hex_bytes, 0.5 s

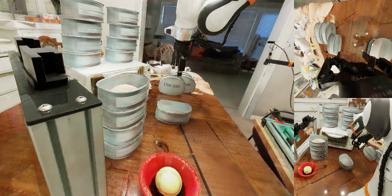R 178 175 712, 12 94 31, -2 32 -95, 88. Camera 363, 4 44 90, 100 -10 0

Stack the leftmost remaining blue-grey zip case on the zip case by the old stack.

80D4F594A5DF749801000
